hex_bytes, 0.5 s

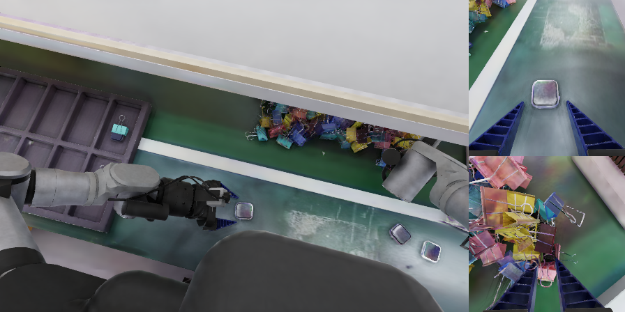R 508 853 263, 48 80 36, 74 -15 -66, 28. L 0 852 129, 82 57 -6, -8 0 -100, 67. Camera 876, 0 95 32, 100 0 0

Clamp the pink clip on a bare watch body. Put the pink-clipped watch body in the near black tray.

7FE7FA8598088027FEFFF7FA8098AA800800800593
